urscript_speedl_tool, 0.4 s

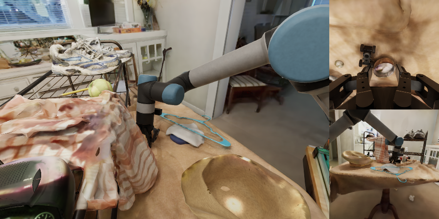R -104 497 518, -11 95 -29, 93 0 -37, 43. Camera 523, -1 52 85, 100 2 0

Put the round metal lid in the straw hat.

speedl(in_tool([0.003, 0.001, -0.002, -0.05, 0.00, -0.28]), a=5)
rq_move(92)
